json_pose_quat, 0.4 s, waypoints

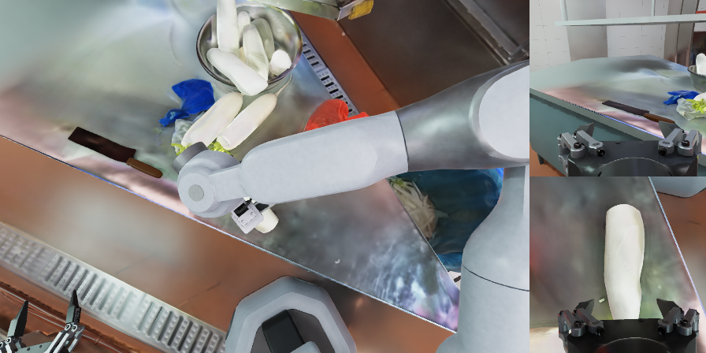R 475 -80 106, 20 -10 -97, -24 96 -15, 89. L 420 330 197, 93 -26 -27, -27 -96 1, 90. Camera 282 -60 770, 27 -14 -95, -47 -88 0
{"right": {"position": [0.475, -0.080, 0.106], "rotation": [0.095, -0.126, 0.986, -0.063], "gripper": 0.089}, "left": {"position": [0.420, 0.330, 0.197], "rotation": [0.087, 0.790, -0.103, 0.598], "gripper": 0.090}}

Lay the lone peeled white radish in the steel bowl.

{"right": {"position": [0.473, -0.092, 0.031], "rotation": [0.095, -0.123, 0.986, -0.062], "gripper": 0.090}}
